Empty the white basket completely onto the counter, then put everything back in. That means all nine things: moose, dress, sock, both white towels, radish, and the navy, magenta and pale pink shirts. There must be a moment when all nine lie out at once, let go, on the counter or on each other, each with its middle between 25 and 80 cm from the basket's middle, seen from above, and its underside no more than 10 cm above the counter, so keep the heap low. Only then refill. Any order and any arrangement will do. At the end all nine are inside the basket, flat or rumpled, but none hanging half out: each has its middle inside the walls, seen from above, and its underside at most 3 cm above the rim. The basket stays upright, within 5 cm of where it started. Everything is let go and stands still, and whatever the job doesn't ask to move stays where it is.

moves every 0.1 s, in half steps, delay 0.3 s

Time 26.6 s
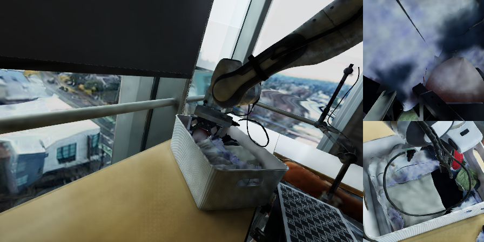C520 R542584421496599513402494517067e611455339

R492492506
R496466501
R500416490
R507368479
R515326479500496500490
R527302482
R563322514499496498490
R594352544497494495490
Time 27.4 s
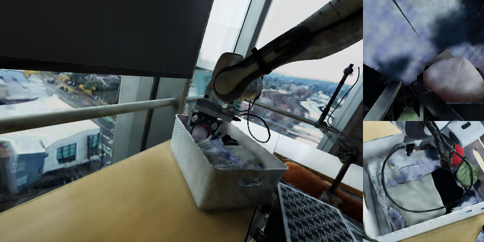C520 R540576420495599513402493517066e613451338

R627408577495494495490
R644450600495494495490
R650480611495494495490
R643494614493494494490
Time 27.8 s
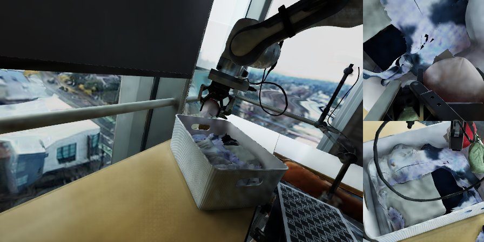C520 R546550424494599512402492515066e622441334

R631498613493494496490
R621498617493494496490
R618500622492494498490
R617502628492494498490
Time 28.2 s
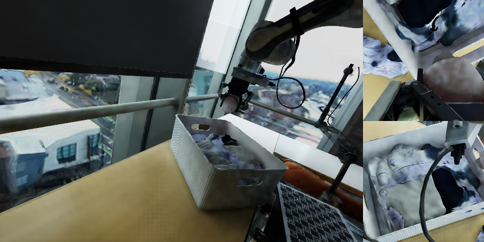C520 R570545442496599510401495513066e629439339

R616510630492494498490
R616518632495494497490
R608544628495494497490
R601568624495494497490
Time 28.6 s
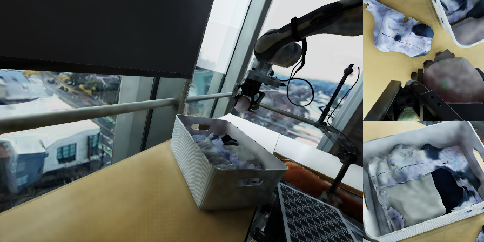C520 R590545459497600507401496512066e634444349

R586604612494492499490
R571632602494492499490
R552654583494492499490
R536666571494492499490
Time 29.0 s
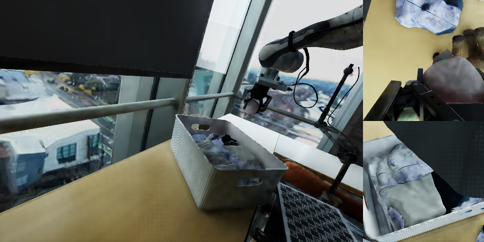C520 R610550477498600505401498510066e638454361

R517658556496494499490
R507648547500494500490
R499624537506494501490
R494606532510496502490
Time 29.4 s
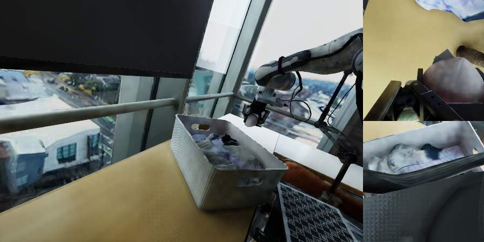C520 R621573487499600501400499508066e641473373

R489580526510496502490
R489560520510498502490
R487534517508498502521
R488514516506498501521
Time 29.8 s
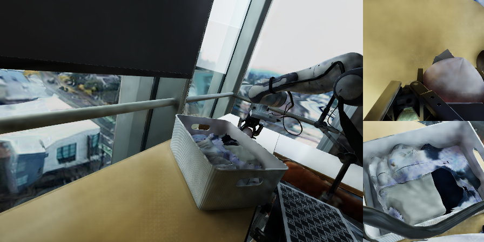C520 R624594490500600502400499506066e642489378

R489504512503498503521
R491502510503498503514
R492502508501498502505
R492502508
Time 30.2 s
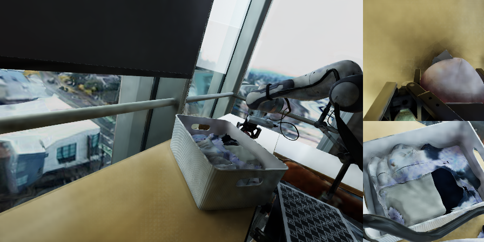C520 R623599491499600504400499506078e642493378

R492502506
R495502503
hold
hold
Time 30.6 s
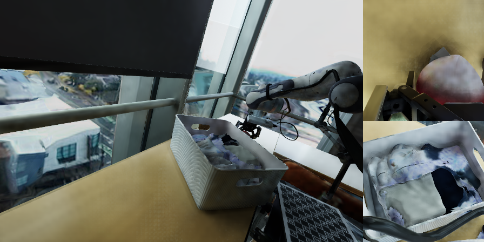C520 R623599492499600505400498506087e643494378

hold
hold
hold
hold
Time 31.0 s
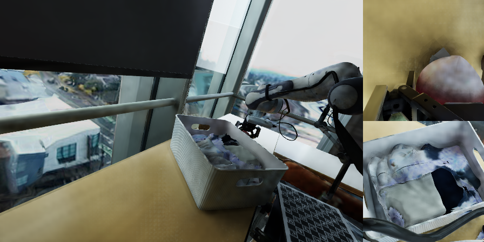C520 R622600493498600505400498505087e643495378

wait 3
R500460498
R500420498
R493372480500502500500
R488338458499504498500
R475334411497508497500
R465346368493512496500
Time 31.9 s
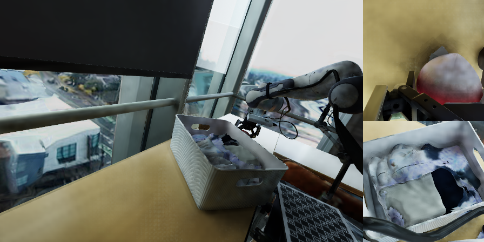C520 R622596494498600506400497505087e642492378

R460368331491516494469
R459388310492520492469
R460408296494522492472
R463424293498522493482
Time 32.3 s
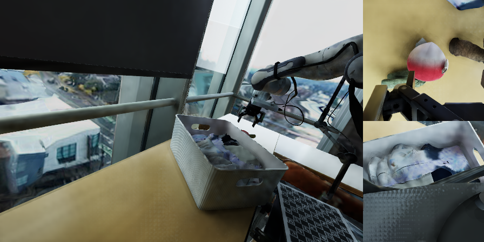C520 R615572489495600506400495506086e640473372

R463444291500522494492
R464458289499522496500
R463472291501522496500
R461484292501522496500
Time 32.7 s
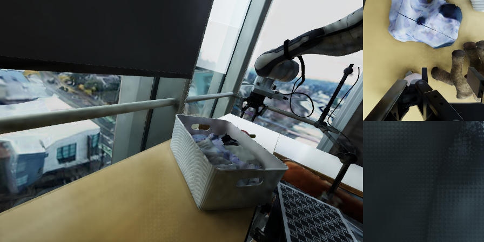C520 R604558466497600502401497514056e636451357

R462492297503522497500
R461496301503522497500
R460500307502522499500
R460502313504520499500
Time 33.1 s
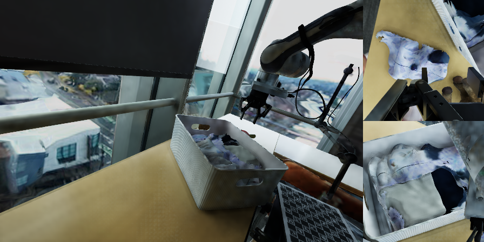C520 R593554439499600500402499522056e636437341

R467508335504518499500
R474514355504518501500
R487518394504516501500
R498518425506512501500
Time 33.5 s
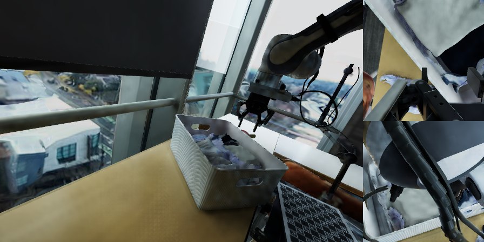C520 R583555413500600499404501529056e639429329

R509512457506510500500
R514506477506508500500
R516500487506508500500
R515496489506506501500
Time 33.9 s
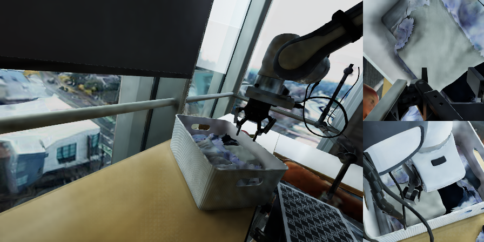C520 R578558397500600498406501533056e641426324

R513496491506506501500
R515496491506506501500
R513496491504504499500
R510496492
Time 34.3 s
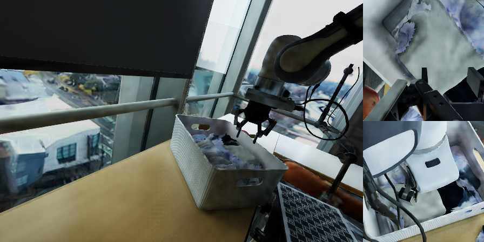C520 R578559396500600498406501534056e641426323

R503496495
hold
hold
R499502504
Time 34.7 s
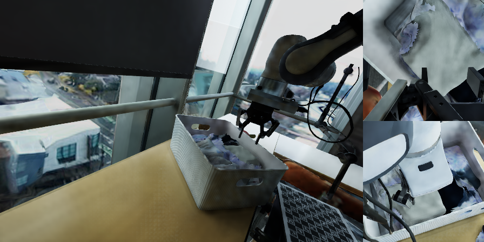C520 R580558395500600500407500536056e643425322

R499504504
R499504504
R499504504
R500504502
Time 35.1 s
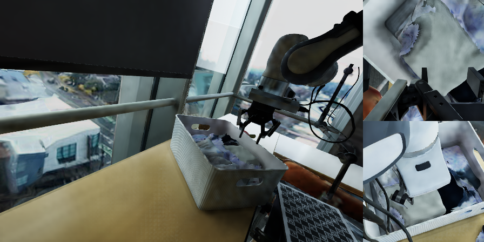C520 R580558394500600500407500536056e644425321

R498504501
R498504501
R498504501
R499502504
R499502504
R497500503
R497500503
R497498503
R497498503
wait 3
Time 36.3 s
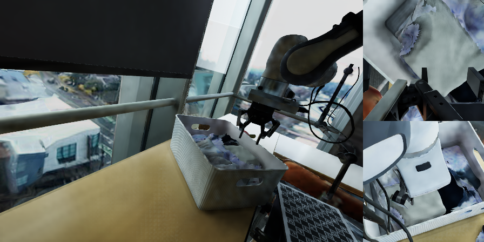C520 R580558395500600500407500536056e643425322

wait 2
R499530504
R496558507500498500500
R496578509
R496586507
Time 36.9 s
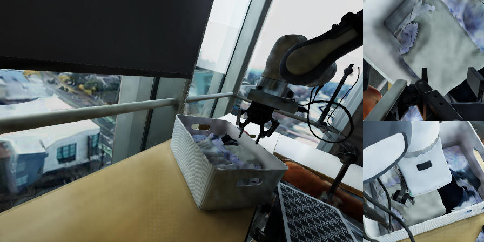C520 R580559395500600501407500536056e643426322

R495572503
R492552500
R490534500497496505500
R490526500499496506500
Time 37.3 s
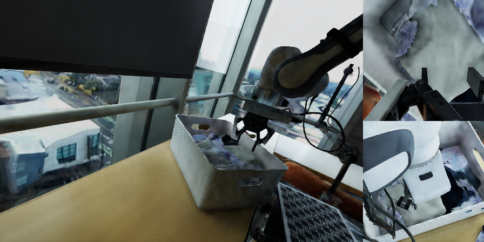C520 R580568396502600502407501536056e638428325

R492518498497498505460
R497520497497498505460
R497522495497500503460
R502526492495500503460
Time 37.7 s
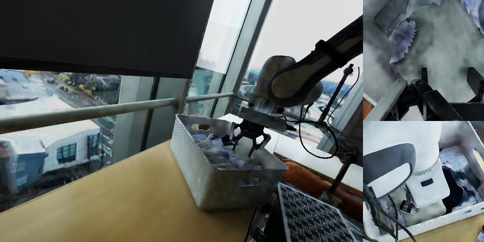C520 R579573397502600502406501535055e634431328

R502526492496500501466
R504526491496500501476
R507528489496500501486
R506526491496500501491
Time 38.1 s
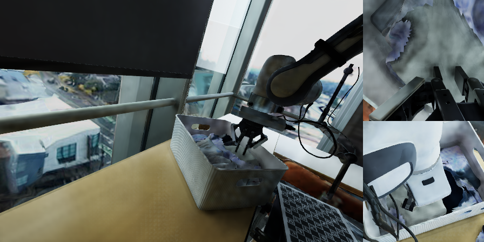C520 R578573397500600502406500535020e634431328

R504526491496500501491
R504526491496500501491
R504526491
R504526491
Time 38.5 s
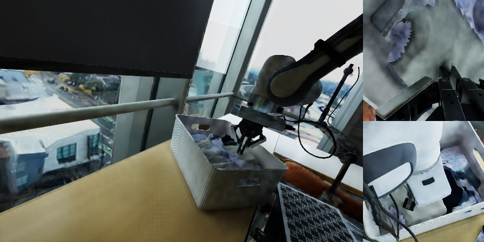C520 R578573397500600502406500535009e634431328

R504498493
R501470494
R498418493
R496368493
R495322486
R497296479
R499286471
R502290466
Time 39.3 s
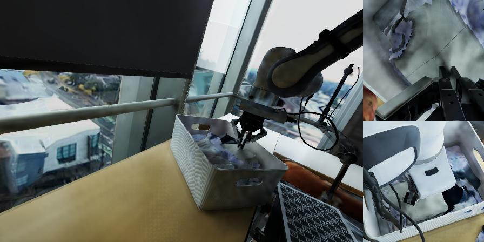C520 R577564398501600501406500534009e638428325

R498298458
R491304452
R470322431
R452338410
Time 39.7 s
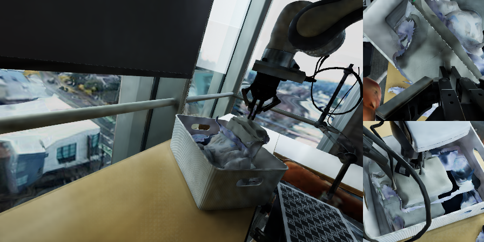C520 R575534397500600501406499534009e651422316

R429376381499490498491
R415410361499480498491
R406454349499470498491
R401484343499466498491
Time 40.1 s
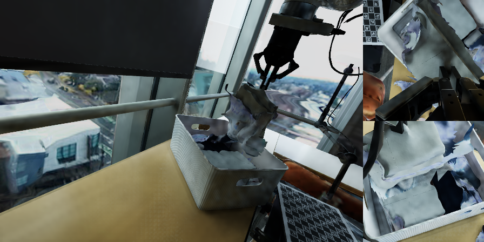C520 R570508388499600501406499534009e659420310

R401512343499464498491
R400528345497464497491
R401548352496464499491
R395562358496464501491
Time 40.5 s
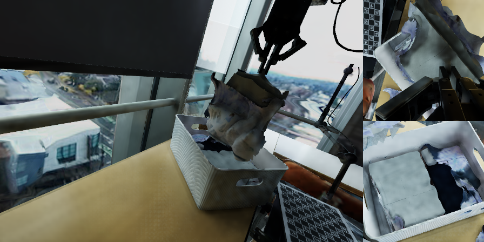C520 R555500366499600502402499518009e659420306

R396582365496462501491
R397594367496462501491
R400604372496460501491
R403608377496458501491
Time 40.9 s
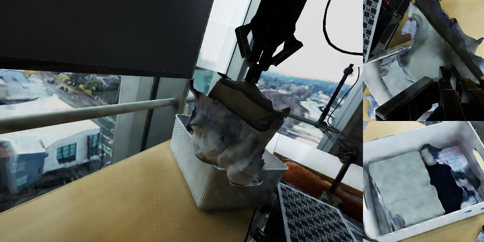C520 R541507343501600502400501498009e653420305

R404610381496468501491
R403610383498478501491
R405612386498488501491
R404616388
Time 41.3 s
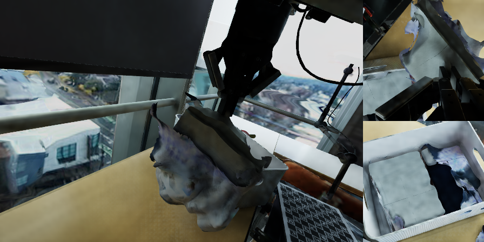C520 R527523323500600501402500480009e641423305

R426630418
R447642450
R491644512
R524638562
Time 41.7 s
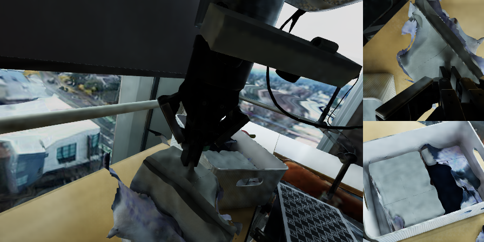C520 R515540305500600500404500472009e626430305

R553624600
R578616616
R580606609
R575598595
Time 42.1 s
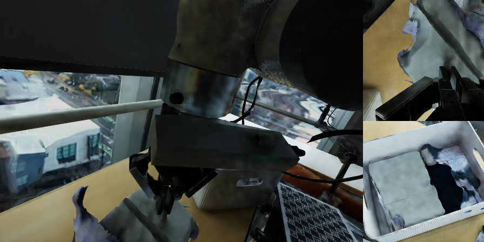C520 R512563306500600500404500473009e615437307

R555594559
R537592532
R520580509
R511568499
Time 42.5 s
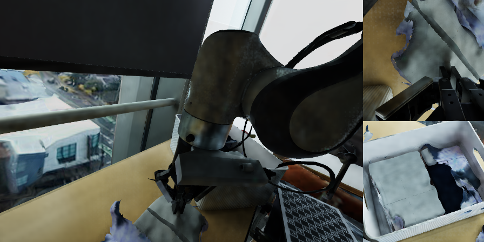C520 R522580323500600501403501474009e612441313

R505542497500496502540
R502520499500496502540
R500502502500496502540
R498494501500498502537
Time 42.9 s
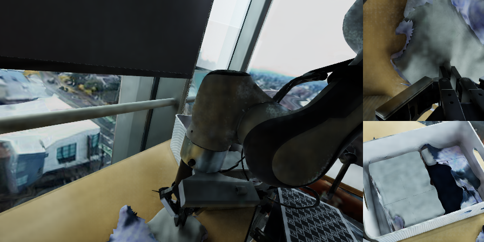C520 R526593326500600500403500474010e608445316

R498494501500498500528
R500496502500498500518
R501496502500498500509
hold
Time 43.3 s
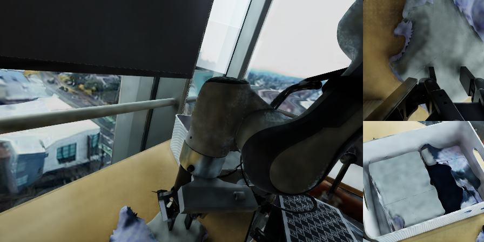C520 R526595325500600500404500474043e607447316

hold
hold
hold
hold
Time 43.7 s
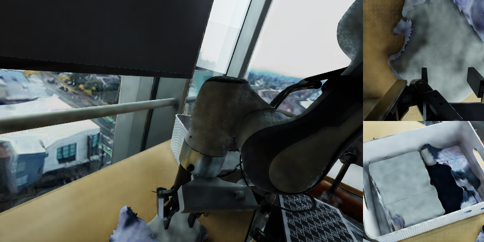C520 R525595326500600500404500473057e607447316

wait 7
R502500499
R505500497
R505500497
R505500497
hold
hold
hold
hold
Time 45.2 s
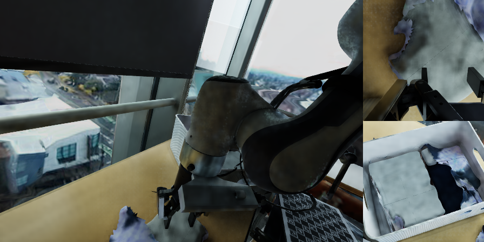C520 R526594326500600500404500473057e607446316

R502460500
R503422503
R511372515500510500500
R521338524500518502500
R539322541500526502500
R554322555500530502500
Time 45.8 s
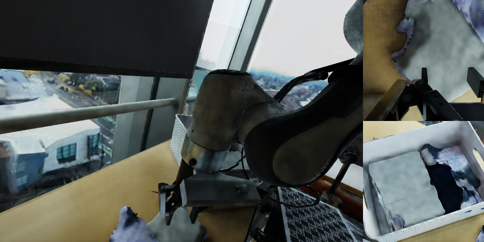C520 R526589326500600500404500473057e610443315

R575350578500534500500
R589380596500536500500
R605436617502536500500
R612480629502536500500
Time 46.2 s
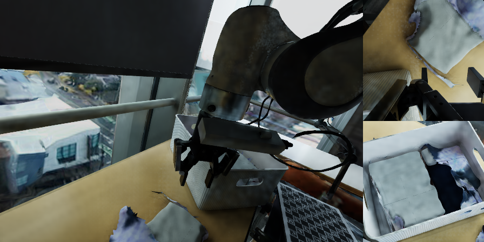C520 R529564332500600500401500483057e624432313

R615516636500536500500
R612534637500534502500
R603542639501534504500
R599544640501532504500
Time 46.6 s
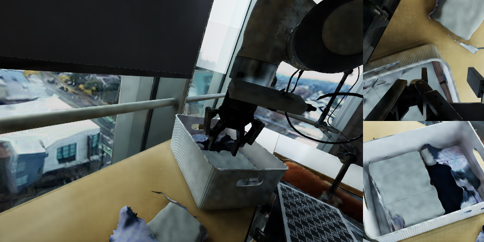C520 R545552350501600500400501501057e638425312

R596544637503530505500
R589546638503530505500
R574546626503526505500
R563544612503522503500
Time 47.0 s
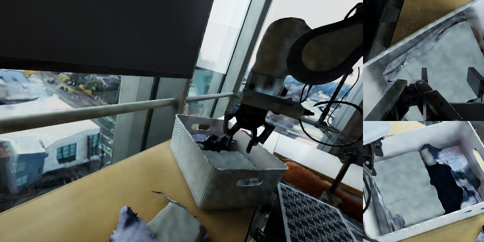C520 R563557371502600499402502519057e642424316

R540538588503516503500
R524532570503512503500
R502522550503506503500
R491516537
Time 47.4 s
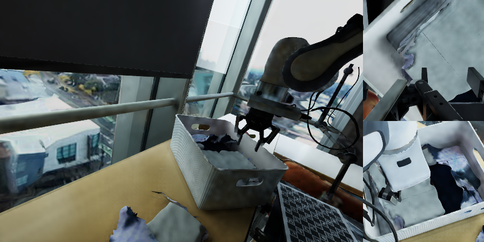C520 R578562387501600499405501533057e643425321

R483510529
R481508528
R481508528
R481508526
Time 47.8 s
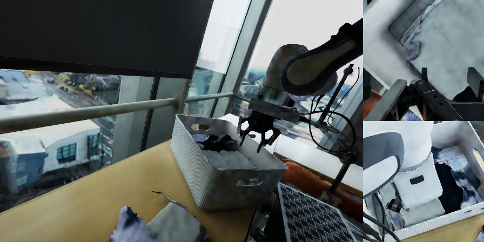C520 R582565391501600499407501536057e642426323

R486510523
R490510516
R495506511
R499502504
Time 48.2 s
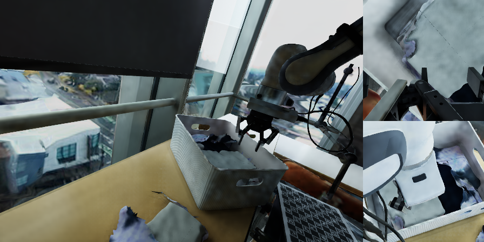C520 R581565393500600500407500536057e642426324

hold
R501496496
R501496496
R501496496
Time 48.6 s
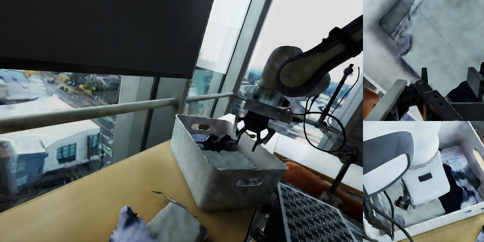C520 R580566395500600501407500536057e640428325

R501496496
R501496496
R503496497
R503496497
R503496497
R503496497
R503498497
R503498497
R503500495
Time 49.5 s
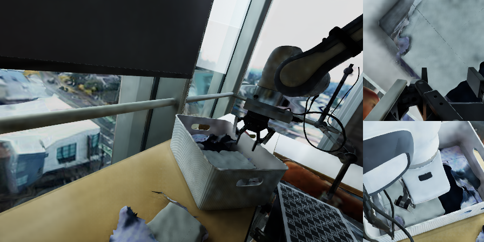C520 R579566395500600501407500536057e640427325

R503500495
R503502497
hold
hold
hold
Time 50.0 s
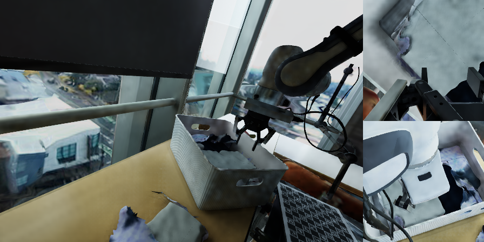C520 R580566395500600501407499536057e640427325

hold
R498528501
R493558504500496500500
R492578506
R492592508500492498500
R493582511
R493566513
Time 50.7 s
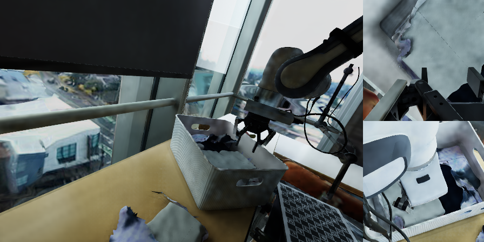C520 R580568394499600500407499536057e639428326

R492550515
R490540516
R487530517502500500460
R487526517502500500460
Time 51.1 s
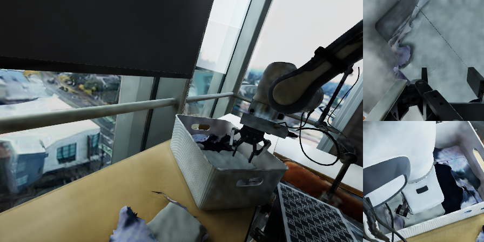C520 R580578393500600500406500533057e634431330

R487522517500500500460
R490524514500498500460
R493526511500498500466
R496528509500498498476
